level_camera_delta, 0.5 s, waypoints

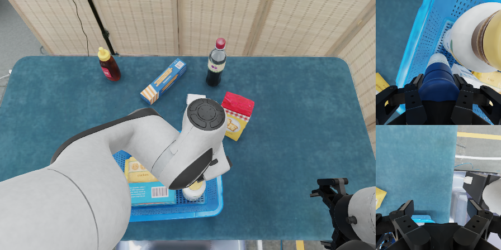R 284 533 3, -1 100 1, 6 1 -100, 85. L 41 716 166, 1 100 -2, -91 0 -42, 47. Camera 855, 1 93 36, 100 -1 0

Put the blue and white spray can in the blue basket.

R500500500500500500500 L500498505503499501460
